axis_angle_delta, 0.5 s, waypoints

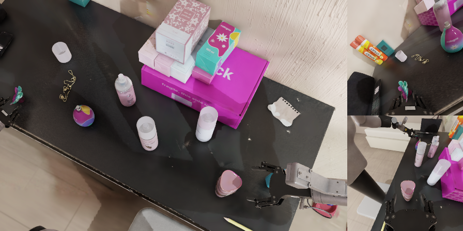R 341 -82 184, -20 79 -57, 97 24 -1, 70. L 256 674 45, 91 7 -41, -22 -77 -60, 31. Camera 120 31 1030, 32 17 -93, 46 -89 0

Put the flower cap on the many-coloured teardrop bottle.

right position: 0.0 0.0 0.0; rotation: 0.99 -0.16 -0.04 0.1; gripper: 7.0
left position: 1.0 0.0 -0.4; rotation: -0.82 0.52 -0.25 0.1
